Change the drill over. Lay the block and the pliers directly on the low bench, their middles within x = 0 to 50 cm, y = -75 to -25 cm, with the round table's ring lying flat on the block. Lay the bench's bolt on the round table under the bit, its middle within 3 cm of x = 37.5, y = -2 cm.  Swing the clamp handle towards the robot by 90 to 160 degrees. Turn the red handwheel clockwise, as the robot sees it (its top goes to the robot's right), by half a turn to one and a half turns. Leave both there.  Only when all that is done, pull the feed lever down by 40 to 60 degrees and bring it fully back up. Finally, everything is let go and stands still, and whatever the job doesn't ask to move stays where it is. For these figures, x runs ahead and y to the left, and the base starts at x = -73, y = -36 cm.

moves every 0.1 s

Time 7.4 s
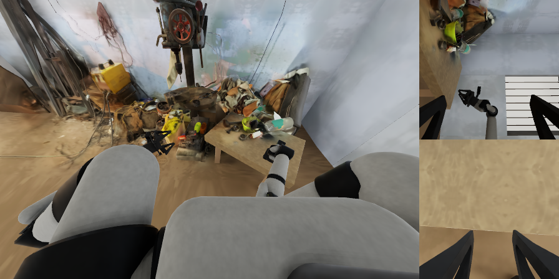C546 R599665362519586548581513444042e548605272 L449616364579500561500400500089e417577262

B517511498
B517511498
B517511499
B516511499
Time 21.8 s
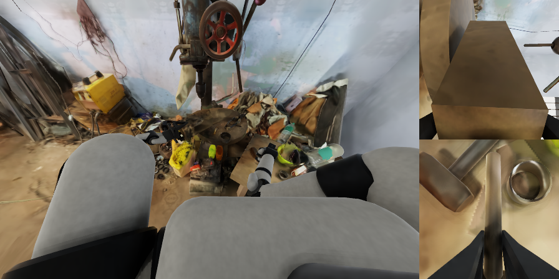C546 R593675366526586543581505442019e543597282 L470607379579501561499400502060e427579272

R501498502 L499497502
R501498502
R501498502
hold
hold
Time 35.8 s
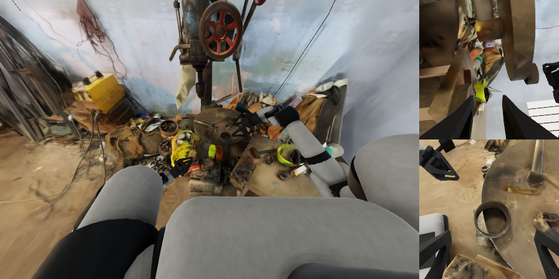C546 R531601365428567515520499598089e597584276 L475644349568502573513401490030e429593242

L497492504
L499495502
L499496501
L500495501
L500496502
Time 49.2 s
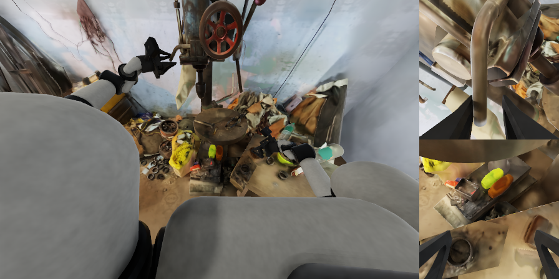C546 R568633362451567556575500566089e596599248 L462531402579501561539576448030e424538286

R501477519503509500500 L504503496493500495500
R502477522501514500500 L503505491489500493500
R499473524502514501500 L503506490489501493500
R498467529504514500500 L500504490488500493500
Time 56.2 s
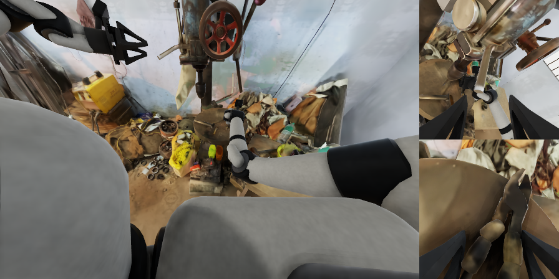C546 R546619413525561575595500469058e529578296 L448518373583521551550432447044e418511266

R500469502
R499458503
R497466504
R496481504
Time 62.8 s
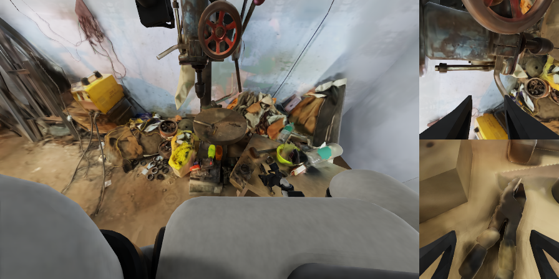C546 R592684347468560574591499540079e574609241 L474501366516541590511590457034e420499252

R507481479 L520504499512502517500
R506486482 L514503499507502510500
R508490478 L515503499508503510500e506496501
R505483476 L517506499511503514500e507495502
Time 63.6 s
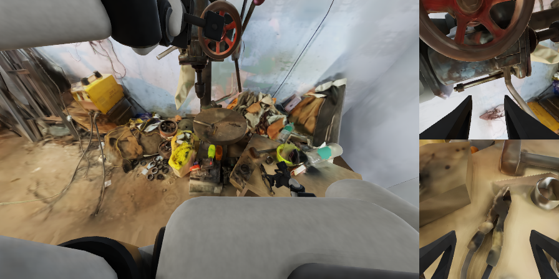C546 R596672341470559575592498539079e574609229 L484506366507521598476595481034e423499256

R499506493 L527519500512503516500e513496516
R499505494 L527517500512503515500e516493516
R500505495 L525508500512504513500
R500503496 L521501500511504511500
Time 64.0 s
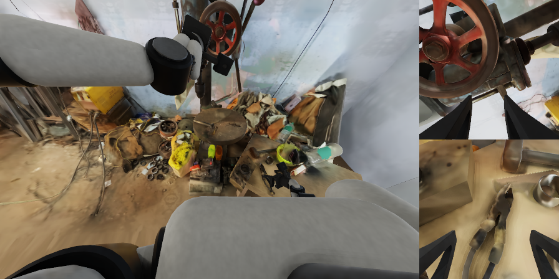C546 R596672340469560574592499539079e574609229 L492515367507510599457590494034e428499263

R500502498 L516506500508502508500
L512509500505502506500
L512504500505502505500
L510502500505502505500
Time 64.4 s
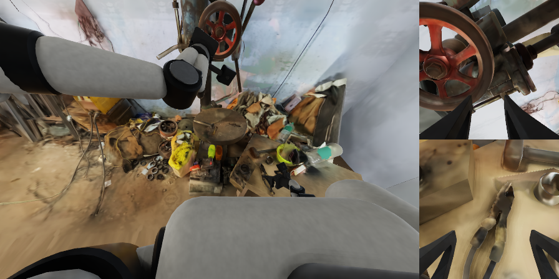C546 R595673340469560574592499539079e574609229 L496519367508504600450587500034e431499267

L510502500504502504500e510494505
L509502499504502504500e510494504
L508502499504501504500
L508503499503501504500
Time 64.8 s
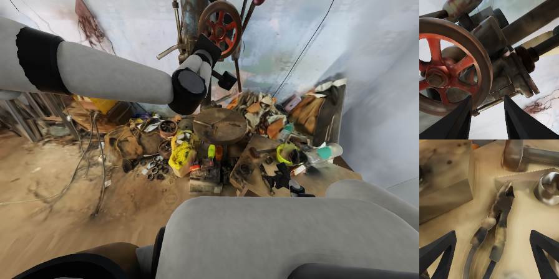C546 R596673340469560574592499539079e574609229 L497521367508501600446584504034e433498269

L507501499502502502500
L505497499
L503498499
L503499499
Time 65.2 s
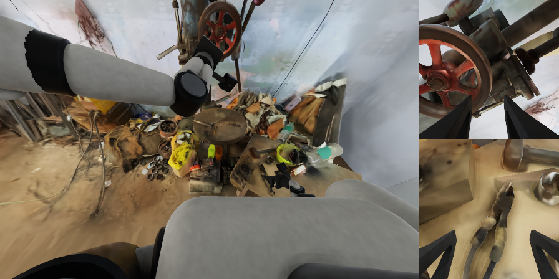C546 R595673340469560574592499539079e574609229 L498522367509500600445583505034e434498270

L503498499
L503498499
L502499499
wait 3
L503500513
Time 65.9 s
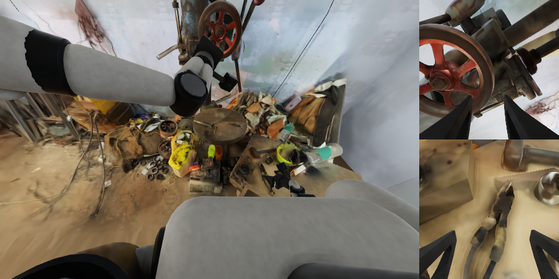C546 R595673340469560574592499539079e574609229 L499521368509499600445583506034e434498271

L506500526
L506501527
L505505519
L502505510499500500495
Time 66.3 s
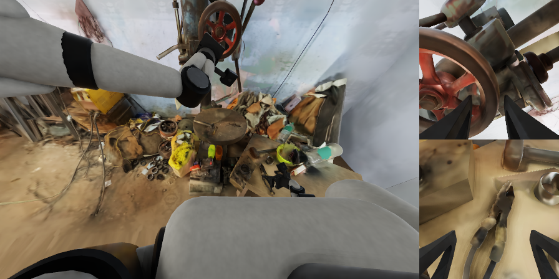C546 R596673340469560574592499539079e574609229 L500520376509498600444583507033e436500276

L501503504499499500495
L502503500499500500492
L500502500499500500492
L498502501499499500492
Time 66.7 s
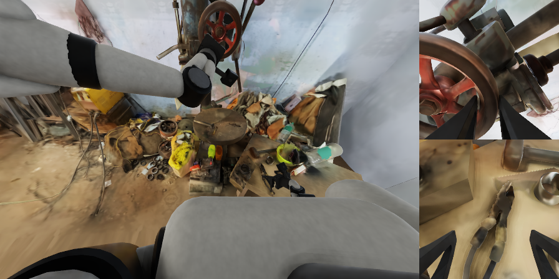C546 R596673340469560574592499539079e574609229 L501521377509498600444583507023e437500276

L499501500500499500492
L500501500500500500492
L500501500500500500492
L500500500500500500495
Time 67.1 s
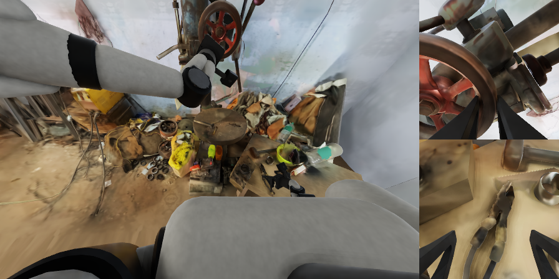C546 R595673340469560574592499539079e574609229 L500521377509498600444583507019e437500276

L500500500500500500495
L497497500500500509506
L494495501501500517500
L491490502503499521500
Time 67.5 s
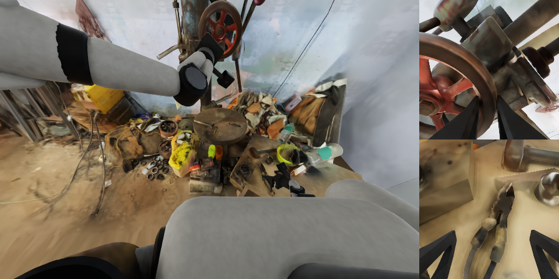C546 R595673340469560574592499539079e574609229 L499520377509498600433574508019e438496273

L491489501503499521500
L492488501502499521500
L493488501502499521500
L494487501502499521500
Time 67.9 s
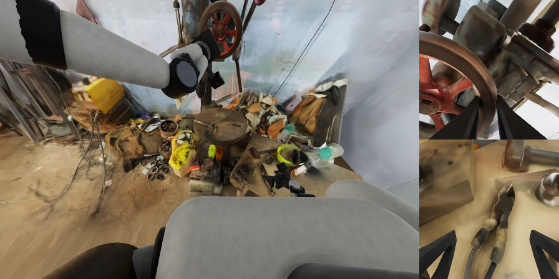C546 R595673340469560574592499539079e574609229 L496516377509498600415552509019e441490266

L495487501503499521500
L495486501503500521500
L496486501502500521500
L497486500502499521500
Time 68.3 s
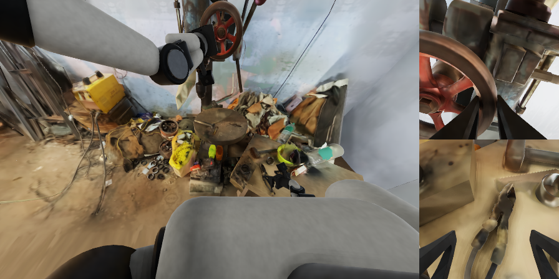C546 R596673340469560574592499539079e574609229 L495513377510498599405528510019e444485261

L498486500503499521500
L499486500503499522500
L500486500503499522500
L501486500503499521500
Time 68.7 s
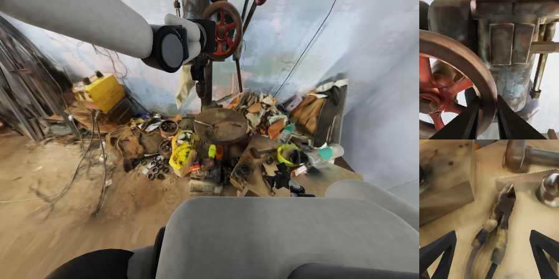C546 R595673340469560574592499539079e574609229 L494508377510498600401495509018e449481255

L503486500502500521500
L504486500502500521500
L504488500503500521500e505496494
L505488500503500521500e504497495
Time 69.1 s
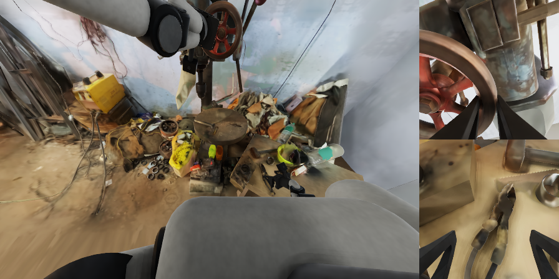C546 R595673340469560574592499539079e574609229 L495503377510498599407465508018e453478252

L504488499502499521500
L505490499502499521500
L507490499502500521500
L509489499502500521500
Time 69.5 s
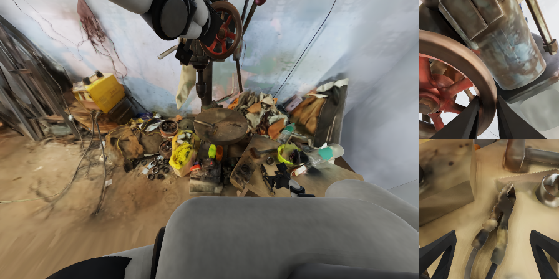C546 R595673340469560574592499539079e574609229 L496500377509498600418443506018e457476250

L509490499502500521500e507497498
L507494499501500513516e500499500
L502497500501500503516
L498501501500500499512
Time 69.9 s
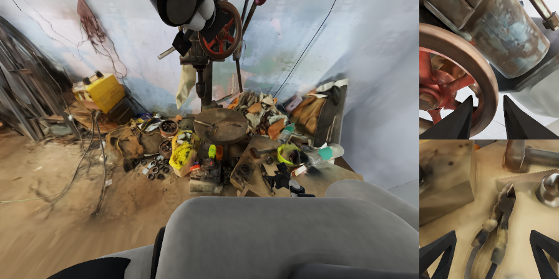C546 R596673340469560574592499539079e574609229 L499497377509498600431428505033e460475249

L496502501
L497501500
hold
hold
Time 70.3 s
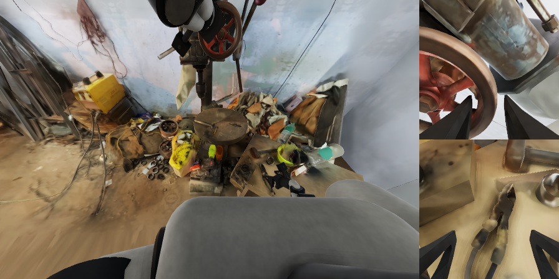C546 R595673340469560574592499539079e574609229 L499497377509498600431428505034e459476249

L498501488
L498501477
L501508478500500495500
L502513486500500491500
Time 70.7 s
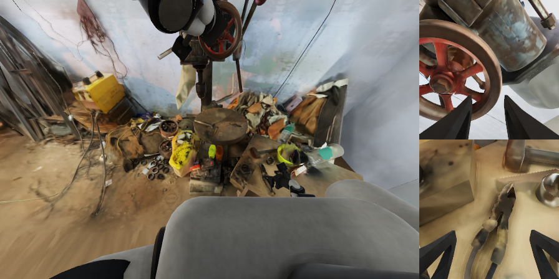C546 R595673340469560574592499539079e574609229 L500499370511497599429430505034e456476245

L501518492499499491500e485506503
L497513497498499495500e487505504
L498510499499499495500
L501510499499500496500
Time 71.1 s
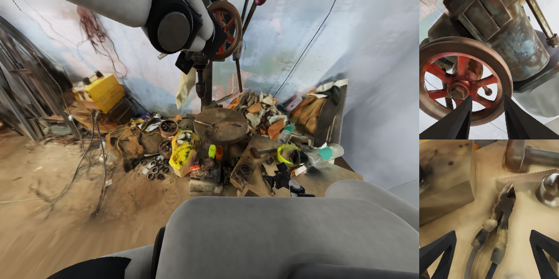C546 R595673340469560574592499539079e574609229 L499505369509498600423436506034e453477246

L502509498499500495500
L501510499499500495500
L500508499499499496500
L500509499499499496500
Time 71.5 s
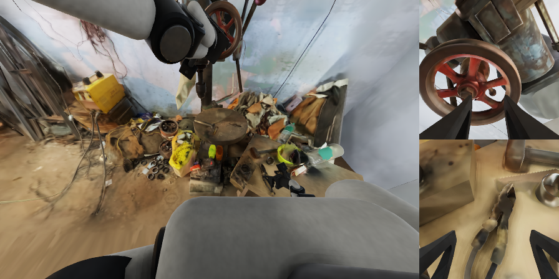C546 R595673340469560574592499539079e574609229 L501508368510497599420440507034e451478247

L500508499499499496500e491505506
L500508499499499496500e491505506
L499505500497500474500
L499502500495501452500
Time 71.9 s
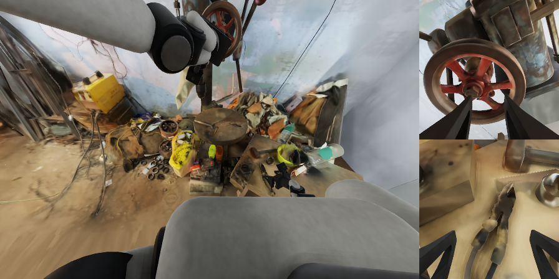C546 R595673340469560574592499539079e574609229 L502509367511497599408462509034e447481251

L495503501493500442500
L491507502492499443500
L494508502492501442500
L498508502493502442500
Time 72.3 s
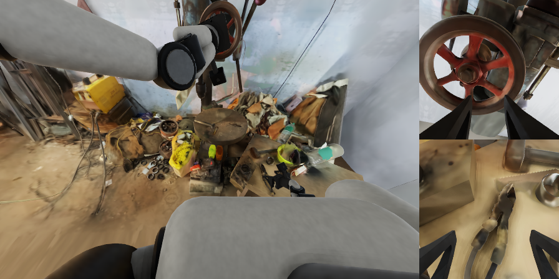C546 R595673340469560574592499539079e574609229 L502508367509496599407534510034e438488258

L497509502492501443500
L498510501492502443500
L498510501495501466500
L496514503496500490500
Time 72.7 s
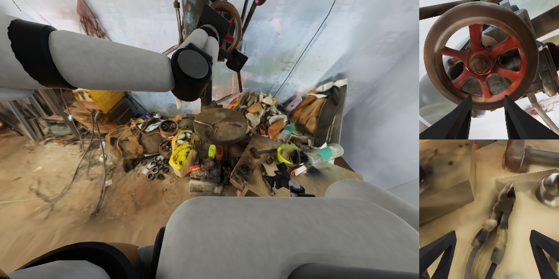C546 R596673340469560574592499539079e574609229 L502510367509497600453588507034e431501271

L498508502
hold
hold
hold
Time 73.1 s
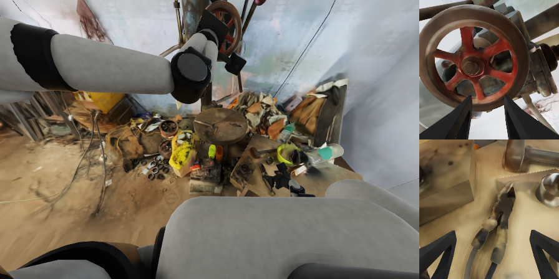C546 R595673340469560574592499539079e574609229 L501511367509498600452588506034e430501271

hold
hold
hold
hold
L502514502500500495500
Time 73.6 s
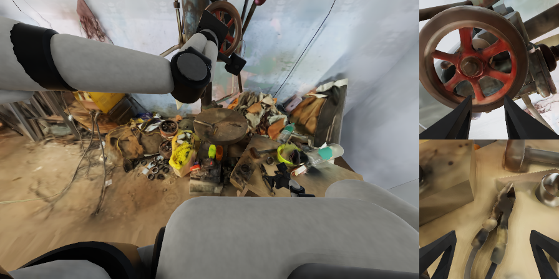C546 R595673340469560574592499539079e574609229 L501511367509498600453588507034e430502272

L504529504499500490500
L504531504498500491500
L506526511498501494500
L505520520499500494500
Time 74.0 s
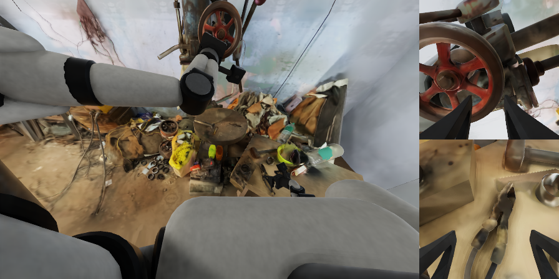C546 R595673340469560574592499539079e574609229 L502520370510498600461592506034e431508278

L504513521499500495500
L503509517
L502502509500500500495e505499505
L503500503500501500495e504496502
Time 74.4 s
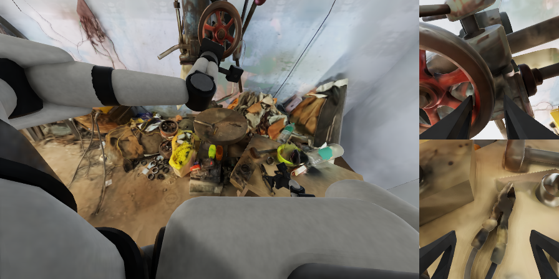C546 R595673340469560574592499539079e574609229 L502523377508498600466594504031e432513283

L504499499500501500492
L503499499501501500492
L502500499501500500492
L502500499500500500492
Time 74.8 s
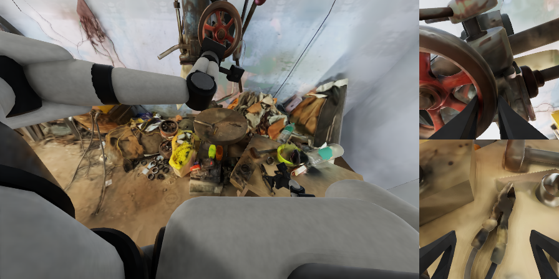C546 R595673340469560574592499539079e574609229 L503522377509498600466594505019e433512283

L502501499500500500492
L500500499500500500492
L501500499500500500495
L500500500500500500495
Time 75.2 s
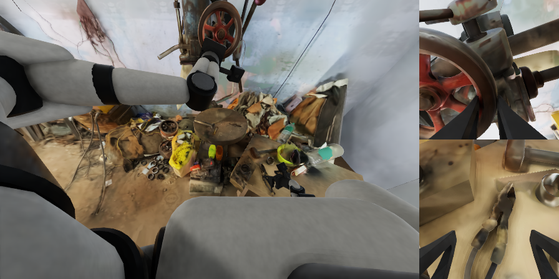C546 R595673340469560574592499539079e574609229 L503522377509498600466594505019e433511283

L496498500501500508506
L493497500501500517500
L491494500502500521500
L490492501502499520500
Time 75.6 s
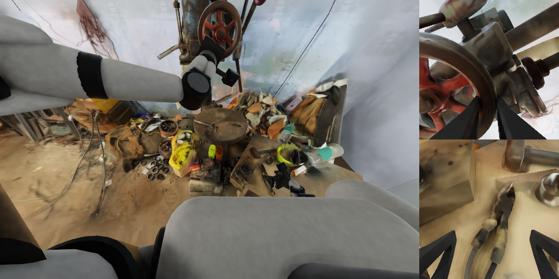C546 R595673340469560574592499539079e574609229 L501522377510498600449586507018e434506279

L491492501502499520500
L492491500502499520500
L492490500502500521500
L492489500502500521500
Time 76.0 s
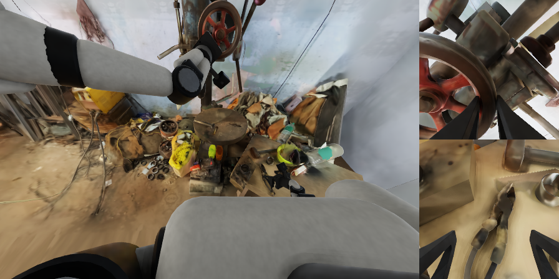C546 R595673340469560574592499539079e574609229 L498519377509498600428569508018e435498272

L494489500502500520500
L494489500502499520500
L495488500503499521500
L495488500503499521500
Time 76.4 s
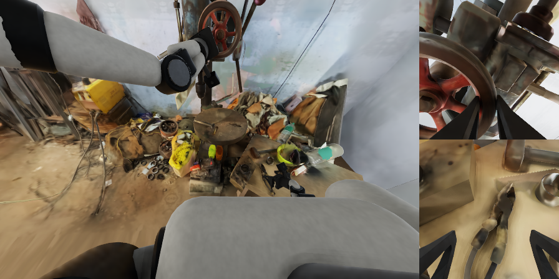C546 R595673340469560574592499539079e574609229 L495515378509498600410542509018e438492265

L496487500502499520500
L497487500502500520500
L498487500502500520500
L499487500503499520500
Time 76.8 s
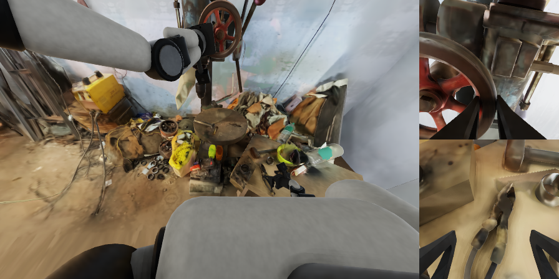C546 R595673340469560574592499539079e574609229 L493511378510498599402519510018e440488260

L500487500503499521500
L501487500503500521500
L502487500502500521500
L503488500502500521500
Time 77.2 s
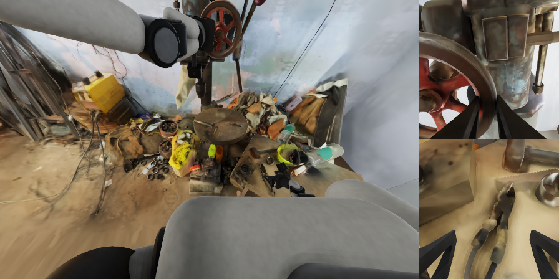C546 R595673340469560574592499539079e574609229 L493506377510498600401486509018e444484256

L504488500502500521500
L504489499502500520500
L505489499503500520500
L506489499503500521500
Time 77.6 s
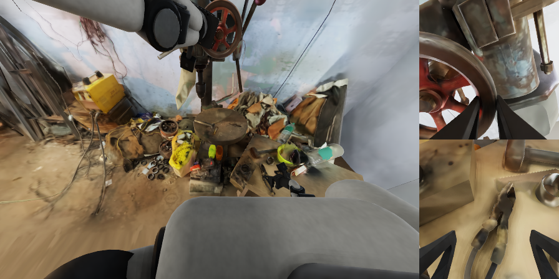C546 R595673340469560574592499539079e574609229 L494503377509498600408463508018e448481253

L504494500501500513517
L503498500500500504517
L501501500500500501512
hold
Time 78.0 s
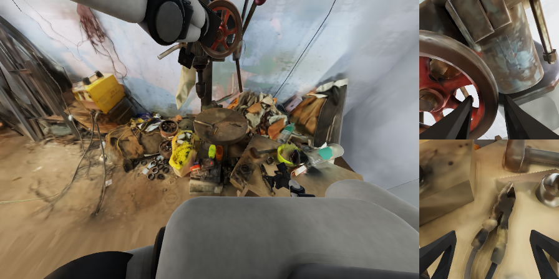C546 R595673340469560574592499539079e574609229 L496501377509497600412453507033e450479252

hold
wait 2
L499500488
L498501477500500499500
L503508477500500495500
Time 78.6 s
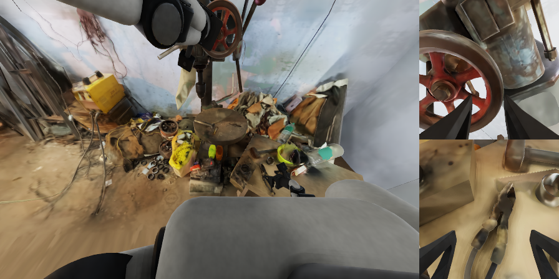C546 R595673340469560574592499539079e574609229 L497502373511498599413452509034e450479249

L504512487500499491500
L507515492499500490500
L502511497498499493500
L500510499499499494500
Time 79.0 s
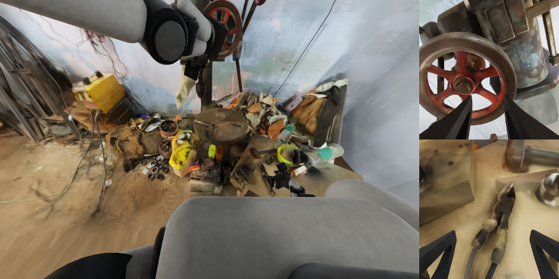C546 R595673340469560574592499539079e574609229 L500506369511497599409459509034e448480248

L501508499500499494500
L502511498499499494500
L501510499499499495500
L501509499499499495500e494504506
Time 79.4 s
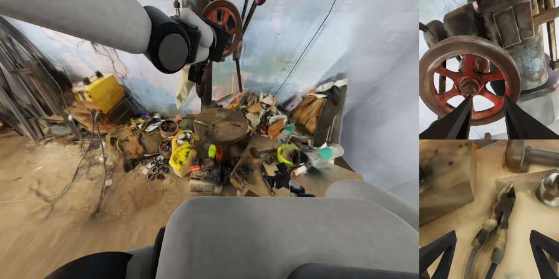C546 R595673340469560574592499539079e574609229 L501509368510497599407465509034e447481250

L501509499499499495500e494504506
L500510499499499495500
L502503499500500496500
L502501500
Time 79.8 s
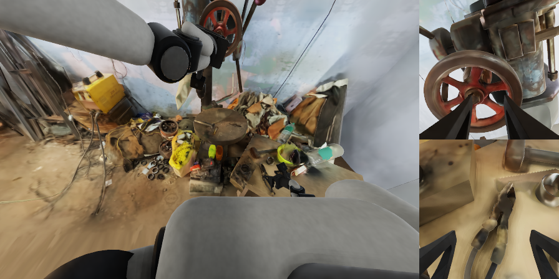C546 R595673340469560574592499539079e574609229 L501513368510499600405469509034e446482252

hold
hold
hold
hold
hold
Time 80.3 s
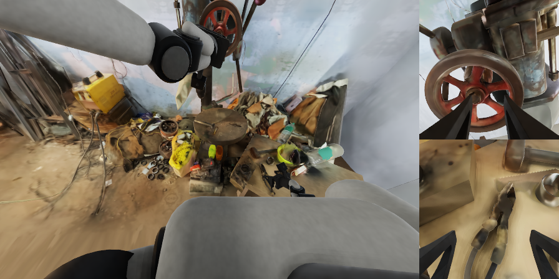C546 R595673340469560574592499539079e574609229 L501513368510499599405469509034e446482252

hold
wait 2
R500492508503499500500e502500503
R498469530509498501500e506500512
R494434558516497503500e512499525
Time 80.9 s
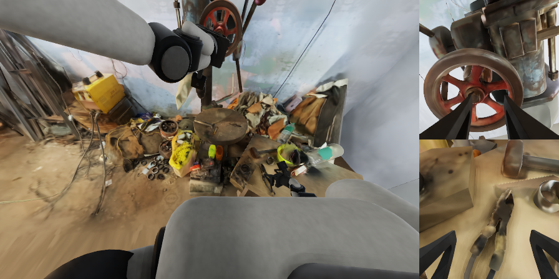C546 R595668345467556576592500540079e575609231 L501513368510499600405470509034e446482252

R488393585525494505500e518496540
R491417562519495503500e513497530
R488402560521494503500e515493534
R476371562526491507500e519488542
